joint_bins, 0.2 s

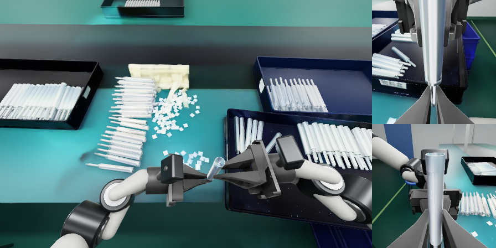R joints -23 25 -42 -87 33 -11 -57, 454 101 185, -5 100 0, 100 5 0, 14. L joints -23 49 -40 -78 43 -27 -70, 454 116 121, 4 -98 -17, -100 -4 0, 6. Camera 379 168 488, 52 -2 -85, -2 -100 1

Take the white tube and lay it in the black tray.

128 127 128 129 128 128 128 1 128 129 128 128 128 128 127 54
